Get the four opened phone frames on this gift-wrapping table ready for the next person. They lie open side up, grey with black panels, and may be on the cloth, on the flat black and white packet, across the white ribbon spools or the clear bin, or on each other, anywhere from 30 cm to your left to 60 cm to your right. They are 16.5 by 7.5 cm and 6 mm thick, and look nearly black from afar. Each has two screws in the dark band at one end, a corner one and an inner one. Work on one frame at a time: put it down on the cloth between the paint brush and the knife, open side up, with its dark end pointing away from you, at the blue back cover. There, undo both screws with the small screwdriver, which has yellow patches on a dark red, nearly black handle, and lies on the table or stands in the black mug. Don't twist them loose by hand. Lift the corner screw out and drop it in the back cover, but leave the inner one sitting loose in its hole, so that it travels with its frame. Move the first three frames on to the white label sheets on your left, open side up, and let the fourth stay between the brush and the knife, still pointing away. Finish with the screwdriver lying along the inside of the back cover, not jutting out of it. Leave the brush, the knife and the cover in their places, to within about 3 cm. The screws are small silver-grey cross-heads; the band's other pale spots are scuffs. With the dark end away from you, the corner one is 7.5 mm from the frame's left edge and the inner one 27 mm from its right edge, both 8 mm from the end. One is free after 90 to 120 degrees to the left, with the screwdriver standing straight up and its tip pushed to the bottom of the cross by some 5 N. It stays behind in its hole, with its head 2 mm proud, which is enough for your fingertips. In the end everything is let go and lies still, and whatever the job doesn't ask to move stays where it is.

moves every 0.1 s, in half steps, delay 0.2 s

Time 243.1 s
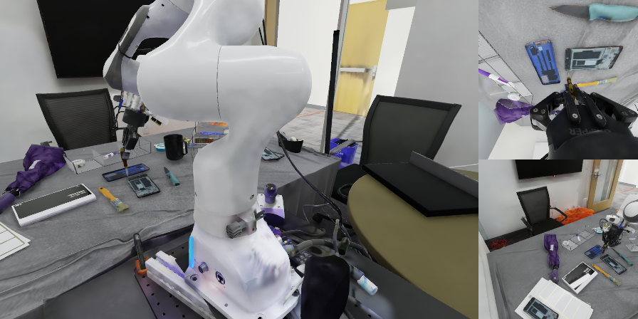C522 R397584459469593479553498415018e487454408

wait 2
R500502500
hold
R500504500
R500506500
R498506500
R498508500
R498508498
R500508498
R500508496
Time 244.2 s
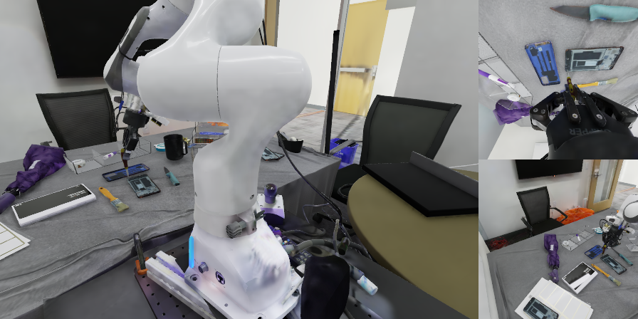C522 R397585459469593479553499415018e487455408

R500508496
R500508496500498500490
R500508496500496500490
R500508496500490500490
R500508496500484500490
R500508496498478500490
R500508496498474500490
R500508496496480500490
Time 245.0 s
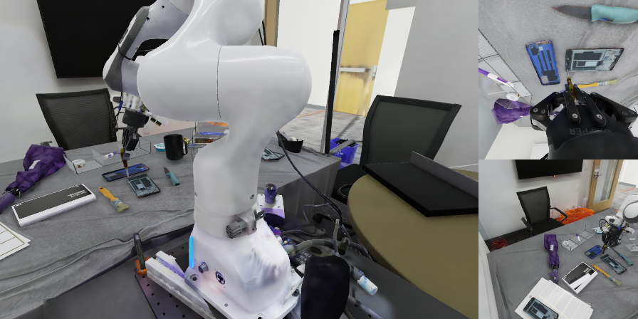C522 R397585459470593479557500418018e487455408

R500508498494486500490
R502508498494490502490
R502508498494492502490
R502508496496494502490
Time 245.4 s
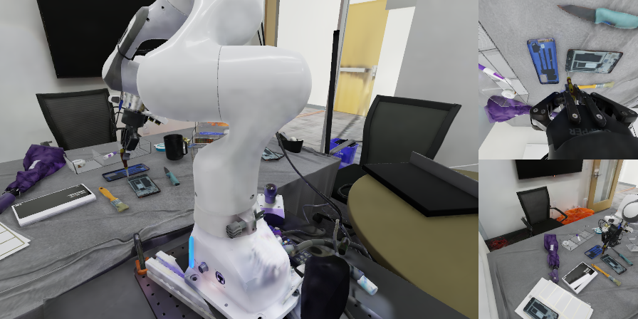C522 R397585459472593478562500421018e487455408

R502508496496494502490
R502508496496494502490
R502508496496494502490
R500508498496488502490
R500508498496482502490
R500508498494472500490
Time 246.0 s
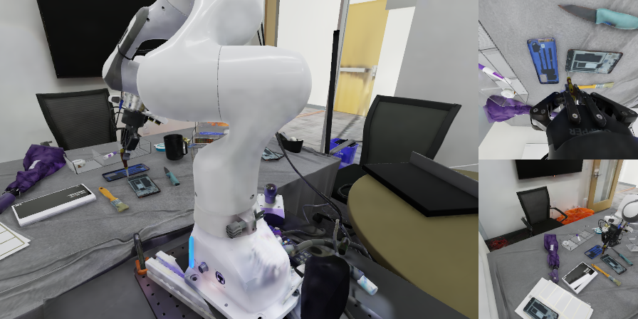C522 R397585459472593477562500422018e487456409

R498508500494464500490
R498508500494456500490
R498508500494448502490
R498508498494444502490
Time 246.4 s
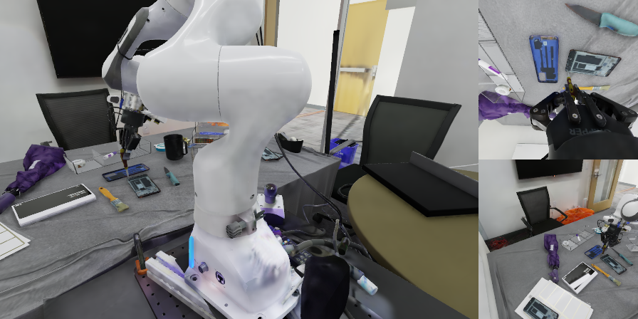C522 R397585459476594474573499431018e486457410

R496508498494442502490
R496508498494442502490
R496508498494440502490
R496508496494440502490
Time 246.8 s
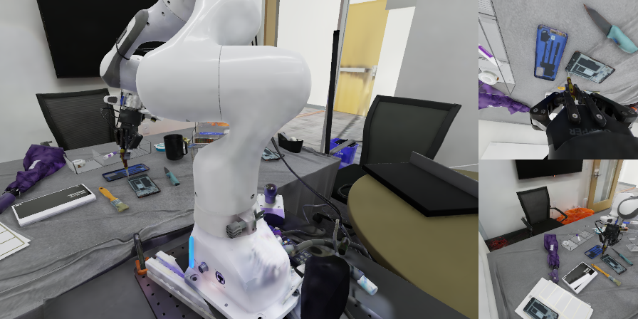C522 R397585459485594469588499453018e484461412

R496508496492440502490
R496508496492440502490
R496508496492442502490
R498508496492442502490
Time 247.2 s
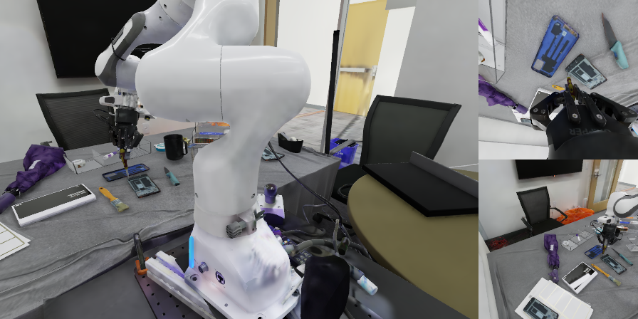C522 R397585459495594466598498480018e482464415

R498508496492442502490
R498508494492440502490
R498508494492440500490
R498508494492446500490
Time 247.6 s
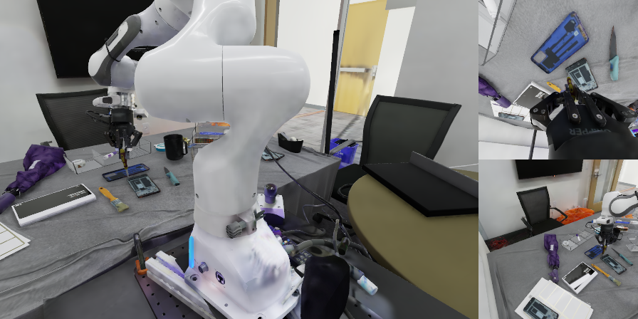C522 R397585459505594466600497508018e478467416

R500508494492450500490
R500508496492460502490
R502508496492468502490
R506504496490478502490
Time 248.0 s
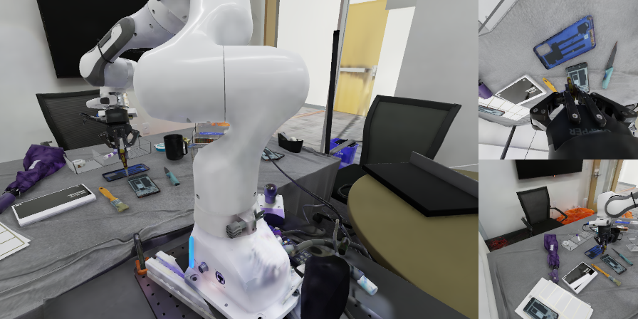C522 R396585459514594469595496532018e475469416

R508502498490486502490
R508498498490492502490
R506494496492494502490
R506490496492496502490
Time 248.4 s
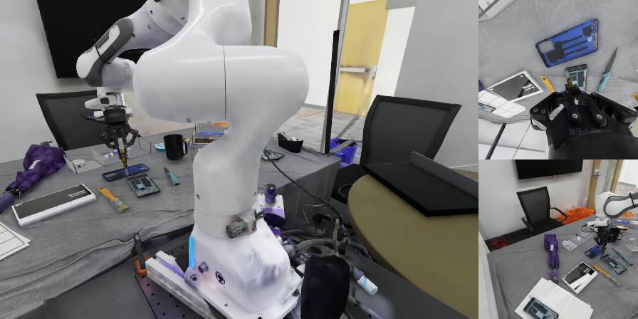C522 R396585459516594469592497538018e474470416

R506486496492496502490e517512513
R506482496492496502490e519512513
R506476496492496502490
R506474496492498502490
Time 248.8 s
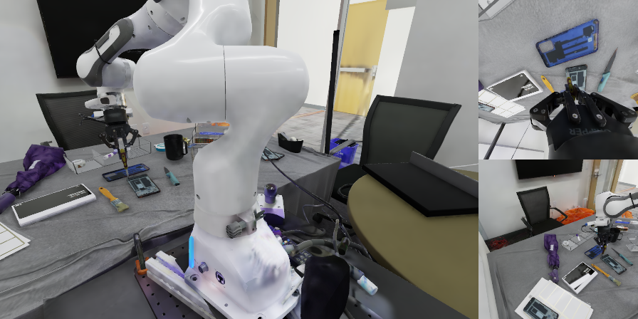C522 R396585459517594470592497540018e474471417

R506472496492500500490
R506476494492500500490
R508478494492500500490
R508480494492500500490
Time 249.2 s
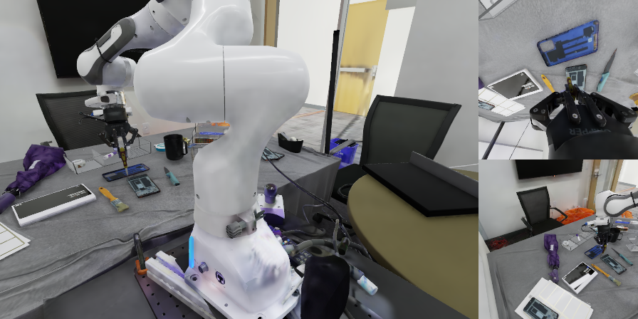C522 R396583459516594469592497540018e475471417

R508482494492500500490e518508509
R508482494494500500490e518508509
R506484494494500500490
R506488496494502500490
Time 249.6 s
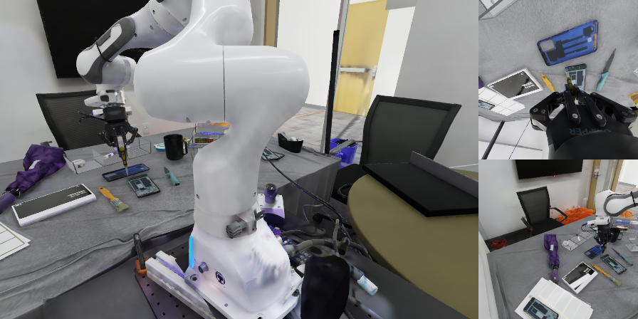C522 R397582459517593469591497541018e476471417

R504492498
hold
hold
hold
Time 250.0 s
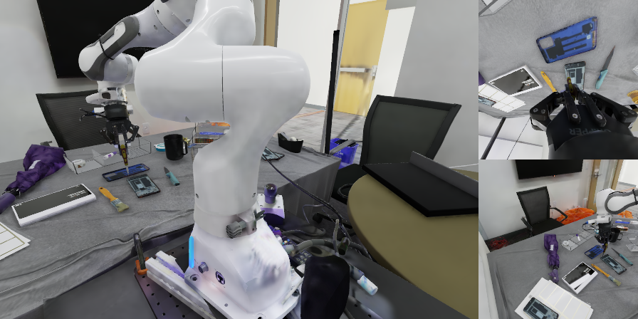C522 R398581459517593466591498540018e477472418

hold
hold
hold
hold
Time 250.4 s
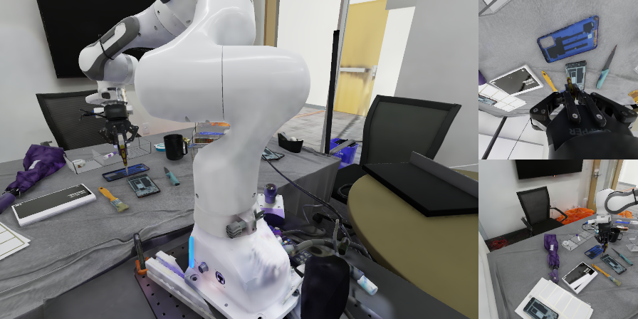C522 R397581458517593466592498540018e478472418

R502486500
R502472500
R517466487510508504490
R533462473520518507490
R558470451536530512490
R573482443538530510490
R600492418548538508490
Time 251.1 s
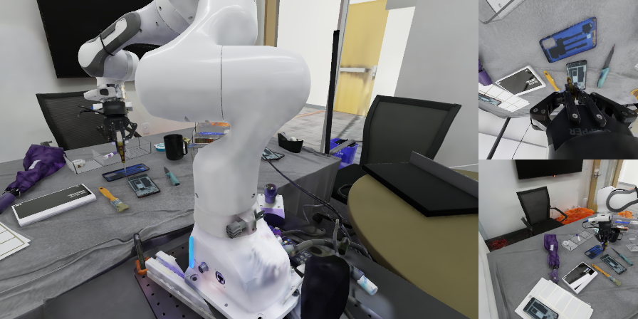C522 R396577457510595470594500533018e482467416

R598500424540532504490
R610508407556544501490
R598508424548536496490
R606510411560546495490
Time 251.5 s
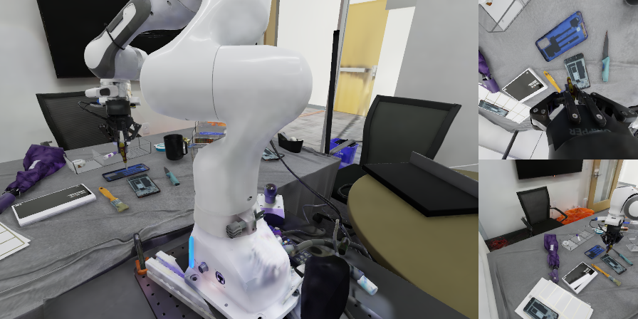C522 R403576449500599486599502516018e490451404

R593502430552538494490
R591502438554540490490
R584500450554540490490
R572500451556542491490
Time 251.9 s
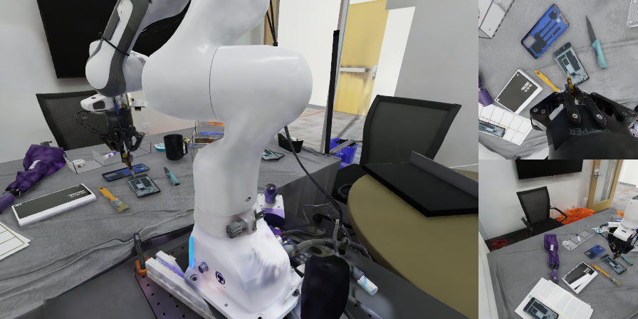C522 R412580436502600508600499496018e488439388

R560498449556542497490
R561508437569554489490
R565516429573562483490
R557512445565554485490
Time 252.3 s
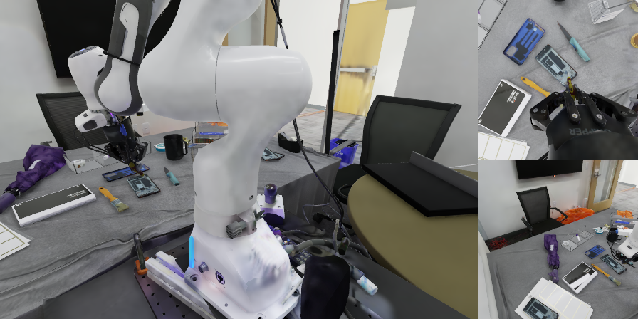C522 R421583428512594532597496475018e481435377

R551520446567556477490e436534545
R534518462549542484490
R534536456549548476490
R534548466545552472490
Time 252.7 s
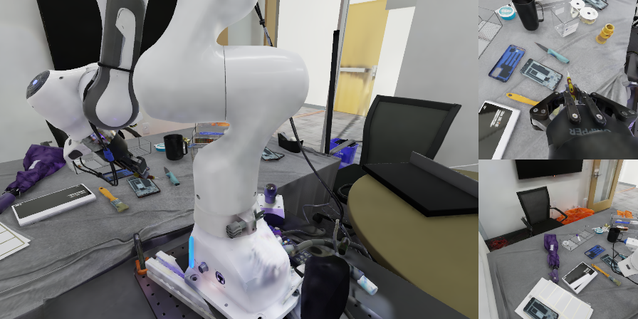C522 R429584420535576555586497449018e473437377

R540562468546556466490
R536582468532550467490
R533592471521544471490
R525590481511532478490
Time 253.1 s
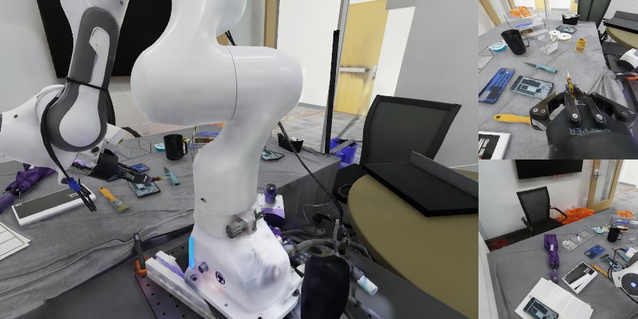C522 R434587416556555562573503431018e460449389

R519582487505522486490
R512560491500514492490
R508540494500508496490
R506524498
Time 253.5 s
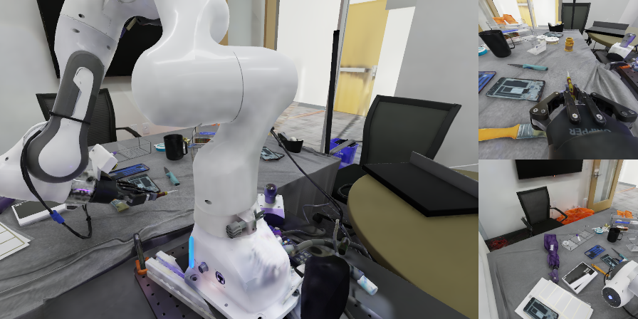C522 R437600414568547557564501423018e449464398

R504516500
R504512500
R506510500
R506508500
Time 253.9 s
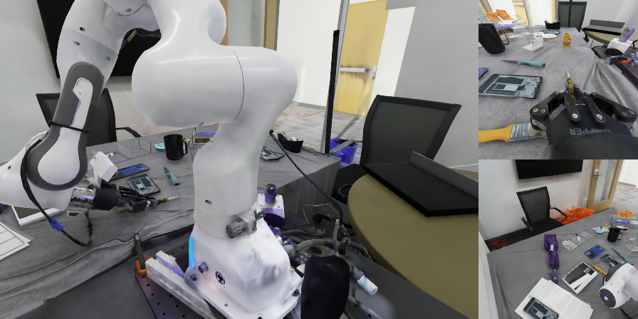C522 R436603414569547555563500422018e447468400

R508508500
R508506502
R508504502
R506504502
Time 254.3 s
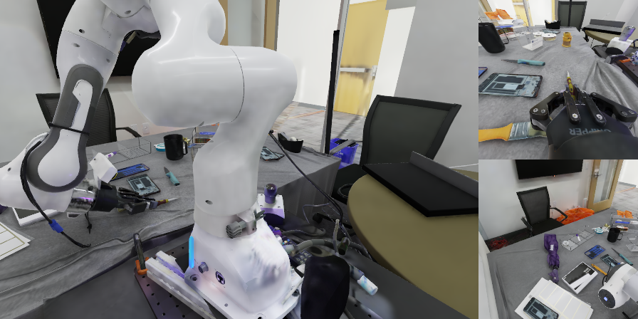C522 R436604413569547555563500422018e447469400

R506504500
R506502500
R504502498
hold
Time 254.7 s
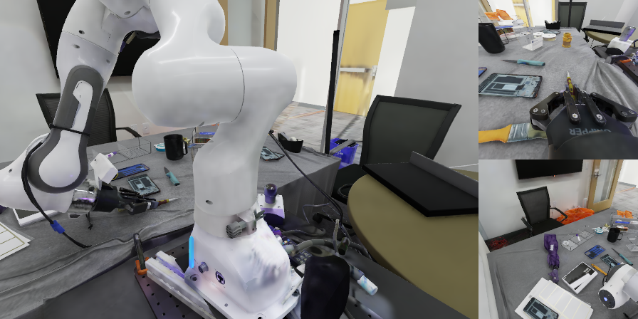C522 R437604414569546556563500422018e446469400

hold
hold
hold
R502500498498500500519
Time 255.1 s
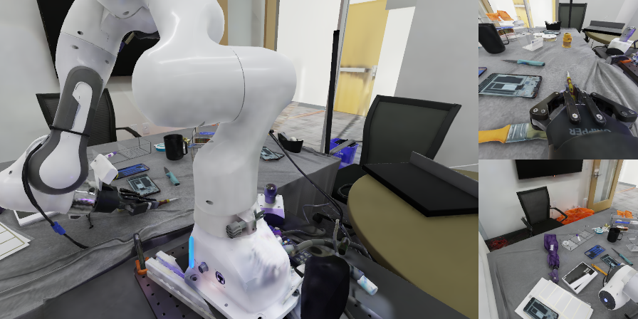C522 R437604414569546556563500422018e446469399

R502500498498500502519
R502486498498500502519
R502470498498500502518
R496444504496508504509
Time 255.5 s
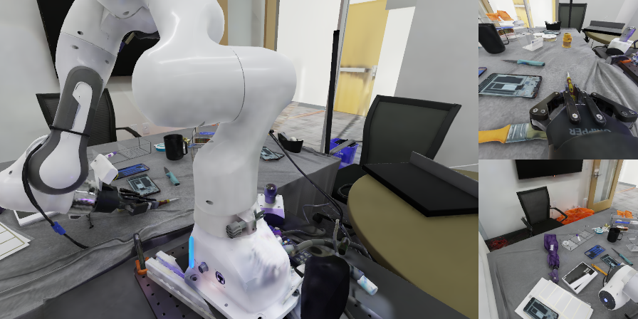C522 R437604414569546556563500422028e446469399

R492418510494514508500
R479422531485534519500
R466436550477550529500
R444460576472572547500
